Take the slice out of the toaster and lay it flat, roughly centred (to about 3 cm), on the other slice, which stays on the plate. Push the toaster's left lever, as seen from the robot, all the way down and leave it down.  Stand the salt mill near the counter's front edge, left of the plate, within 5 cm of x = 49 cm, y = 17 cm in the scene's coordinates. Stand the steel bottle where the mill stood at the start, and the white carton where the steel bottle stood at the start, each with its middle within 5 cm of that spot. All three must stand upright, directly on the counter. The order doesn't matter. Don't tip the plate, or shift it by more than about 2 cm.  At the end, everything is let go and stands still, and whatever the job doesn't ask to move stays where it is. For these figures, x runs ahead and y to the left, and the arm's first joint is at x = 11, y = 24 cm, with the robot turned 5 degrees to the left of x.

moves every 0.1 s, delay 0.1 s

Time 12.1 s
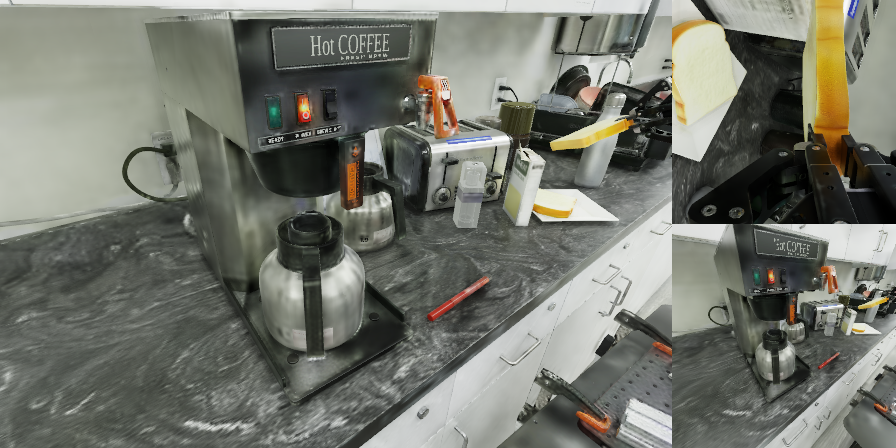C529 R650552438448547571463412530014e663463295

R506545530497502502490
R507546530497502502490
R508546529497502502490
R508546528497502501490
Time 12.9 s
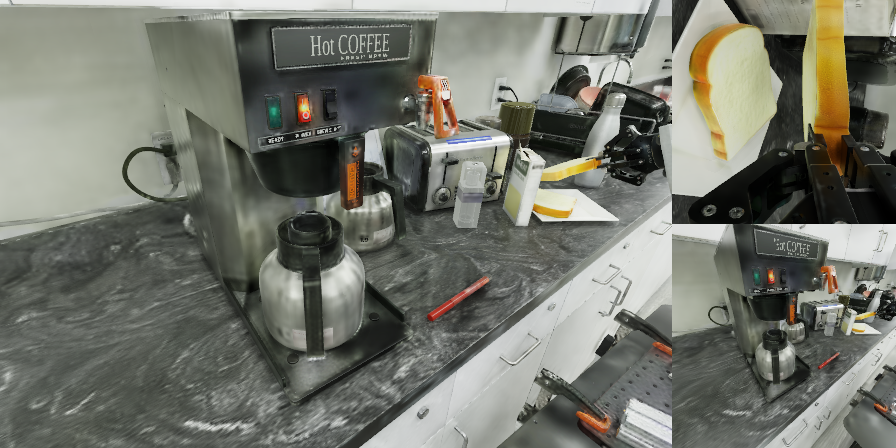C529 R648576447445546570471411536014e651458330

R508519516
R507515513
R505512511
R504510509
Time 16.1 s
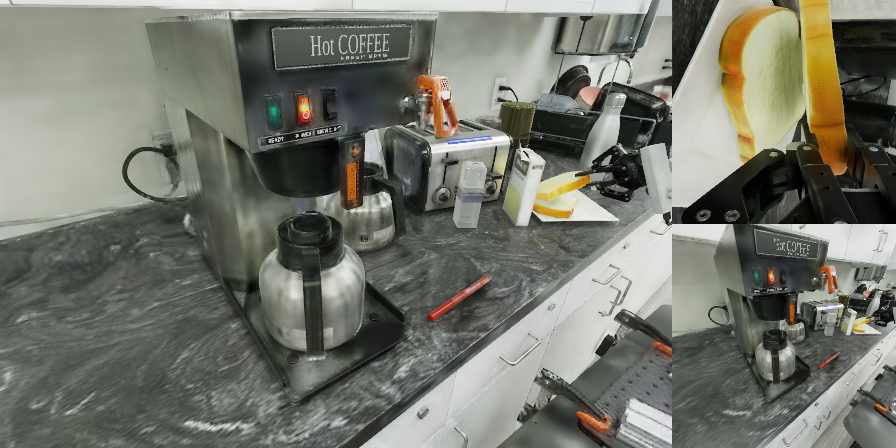C529 R649587451446547570471412537028e640462348

R499499499500500501532
R500500499500500500523
R500500499500500500514
R500500499500500500505
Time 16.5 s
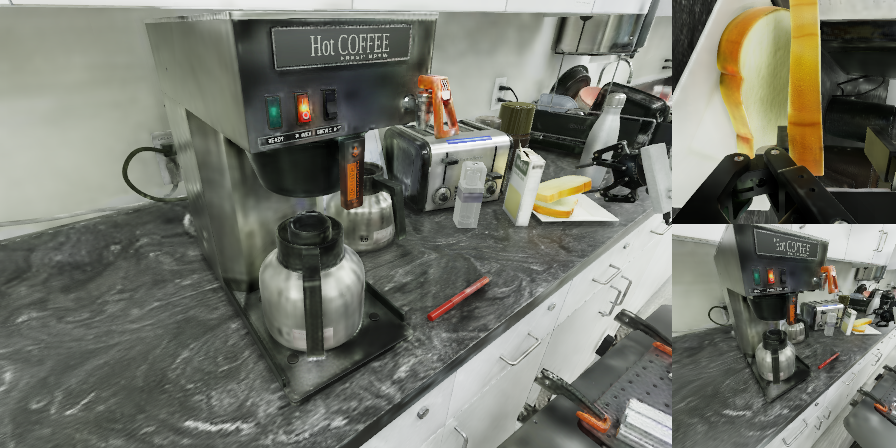C529 R649587451446547570471412537062e640462348

hold
hold
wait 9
R507495488
R514490476499499499500
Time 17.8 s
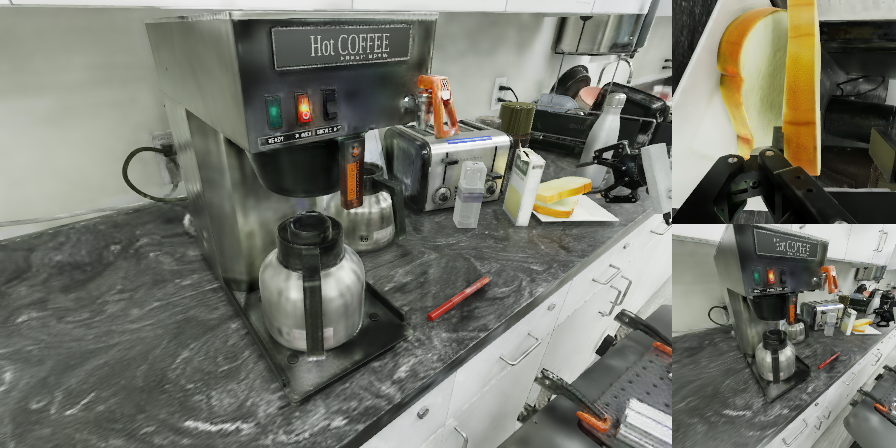C529 R649587451446547570471412537065e641462347

R519486469
R500467476500494497500
R477450485500490496500
R456437495500486494500
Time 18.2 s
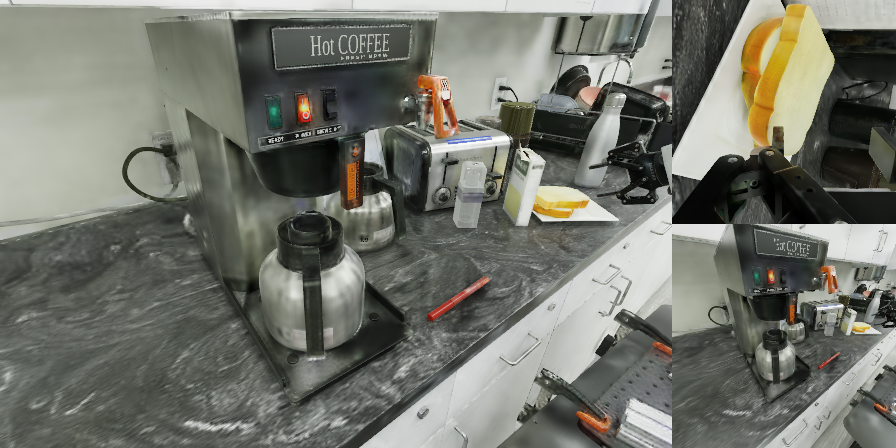C529 R652584444444550566467413537065e647460338

R445429501500485493500
R441429501500485493500
R442433500500485493500
R444440498499485492500
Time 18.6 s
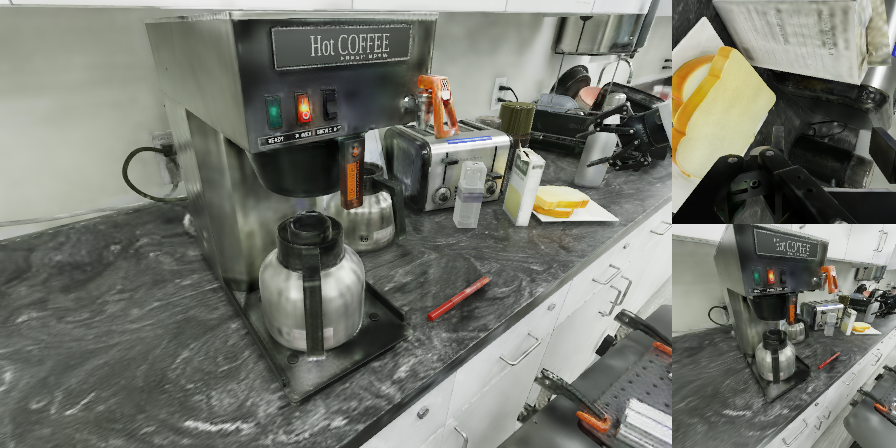C529 R637564445438554556454416530065e657458318

R447447498498486490500
R453459499497489488500
R456470500496491487500
R459480500495492486500
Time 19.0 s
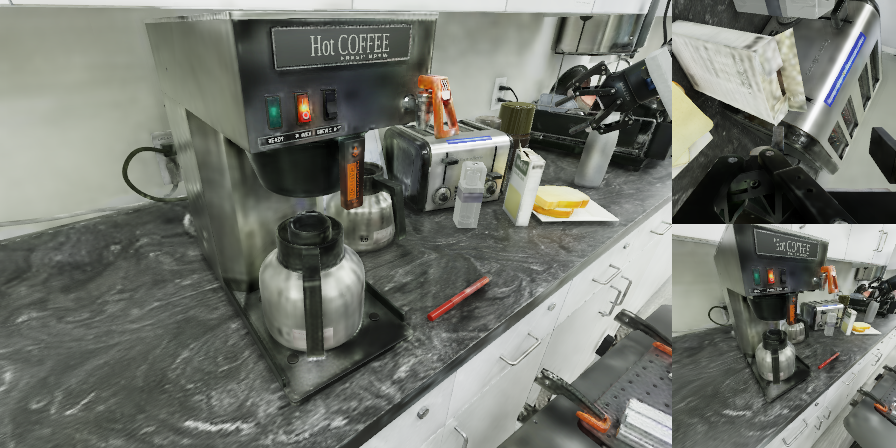C529 R620547443435561546442421522065e659459307

R459490499494493483500
R458496499493494481500
R456505498492495478507
R455512498492496476507
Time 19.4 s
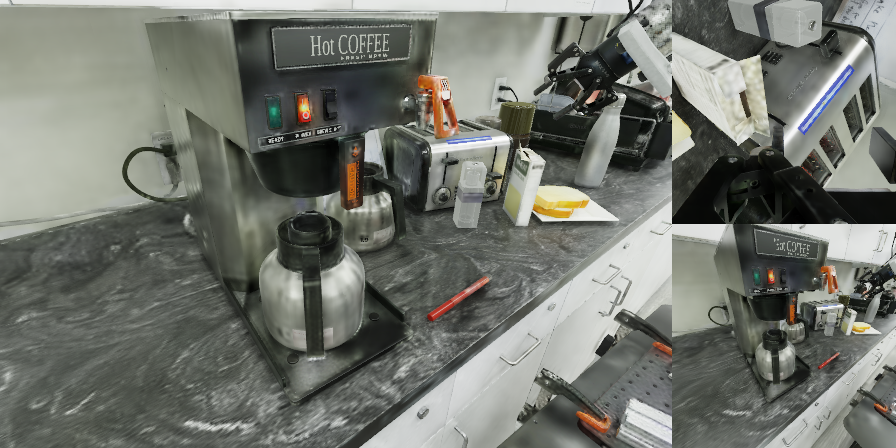C529 R608541441443573538428433518065e655459305

R456521498492498474511
R457528499492499473500
R460534499492501473508
R462536500493501474500
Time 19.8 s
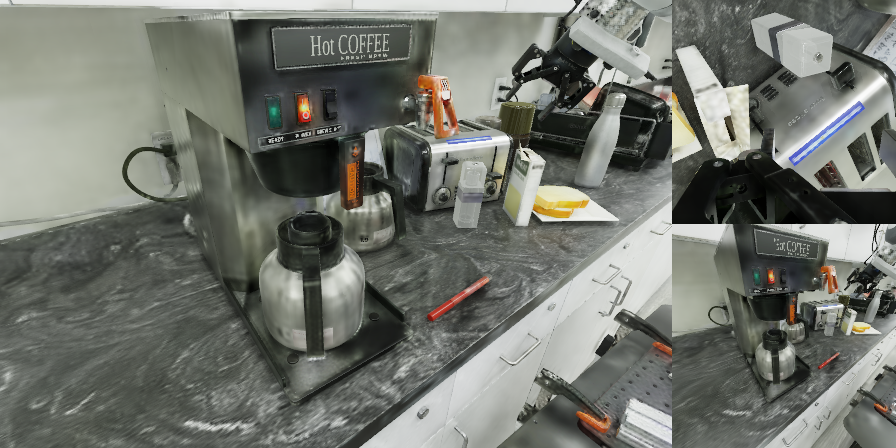C529 R595543438463587532412456518077e647458306

R473530502494502482500
R476528502493502484500
R481526502493502485500
R481525501493502485500
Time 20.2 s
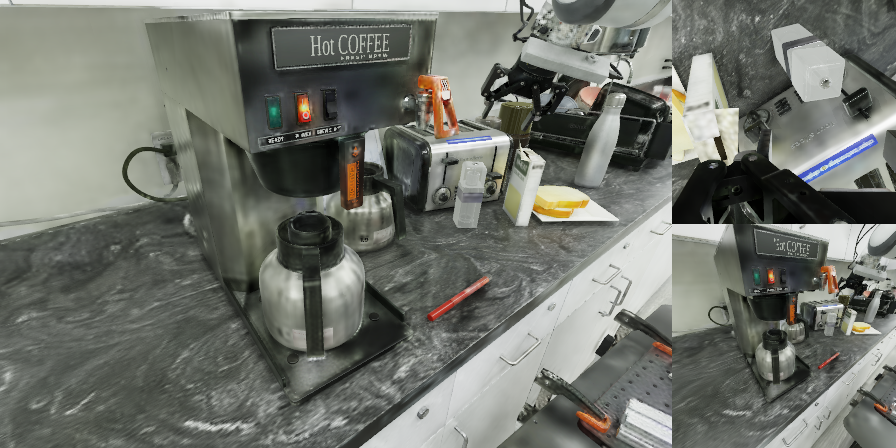C529 R587550436482594530405476519081e640457311

R481522500494501488500
R482520500494501490507
R485518501494501491507
R487517501495502492505
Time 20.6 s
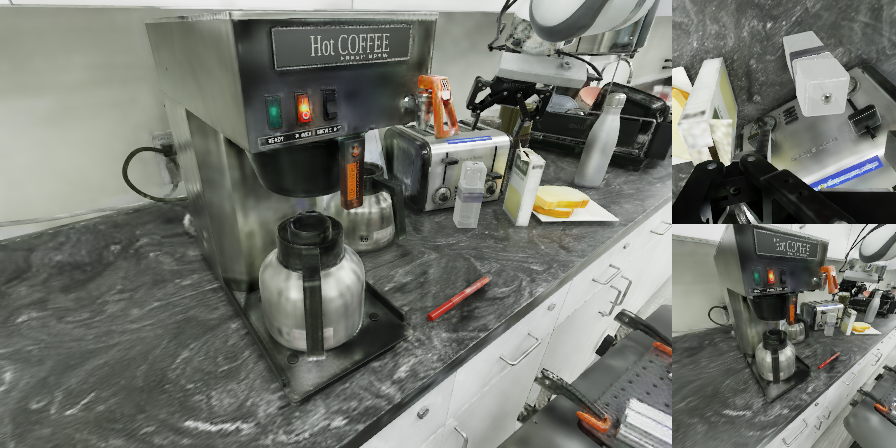C529 R582554435494596528403488520085e637457315

R488516501495502493500
R488516500495501494500
R488515499495501494500
R488515500495501494500
